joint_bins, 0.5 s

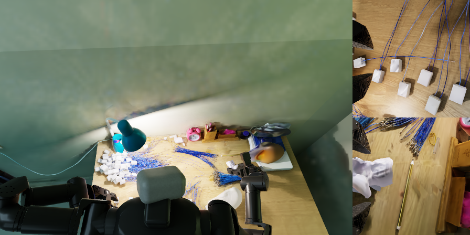R joints 8 -35 -16 -102 -2 52 46, 423 -458 33, 54 20 -82, 34 -94 0, 80. L joints -9 110 -48 -153 -127 -35 9, 147 257 117, 0 -32 -95, 95 31 -10, 41. Camera -106 -42 1388, 56 -1 -83, 1 -100 3

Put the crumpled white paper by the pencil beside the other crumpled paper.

129 125 124 117 127 139 132 221 128 128 128 128 128 128 128 114
